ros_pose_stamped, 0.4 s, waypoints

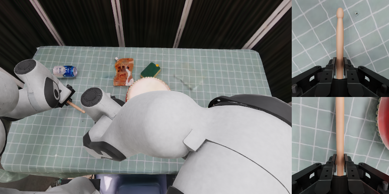R 293 112 65, -5 -3 -100, 15 -99 2, 14. L 422 349 54, 0 -1 -100, -85 53 0, 14. Camera 120 -35 856, 37 -2 -93, -1 -100 1
right_pose: {position: {x: 0.2931, y: 0.1117, z: 0.0645}, orientation: {x: 0.997, y: 0.074, z: -0.027, w: 0.012}}
right_gripper: {position: 0.0145}
left_pose: {position: {x: 0.4216, y: 0.3491, z: 0.0543}, orientation: {x: 0.485, y: -0.874, z: 0.002, w: 0.002}}
left_gripper: {position: 0.0142}

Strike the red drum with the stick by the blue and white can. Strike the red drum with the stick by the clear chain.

right_pose: {position: {x: 0.3024, y: 0.0798, z: 0.2136}, orientation: {x: 0.988, y: 0.122, z: -0.088, w: 0.018}}
right_gripper: {position: 0.0003}
left_pose: {position: {x: 0.4196, y: 0.3480, z: 0.1622}, orientation: {x: 0.488, y: -0.873, z: -0.001, w: 0.000}}
left_gripper: {position: 0.0001}
